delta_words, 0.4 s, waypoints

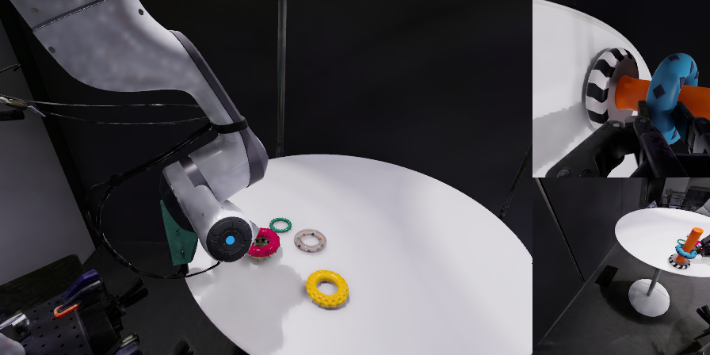R -159 414 595, -30 43 85, -14 -90 40, 29. Camera 494, -1 48 88, 100 2 0

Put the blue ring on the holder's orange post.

R right 7 down 27 away 1 tipaway 0 close 25
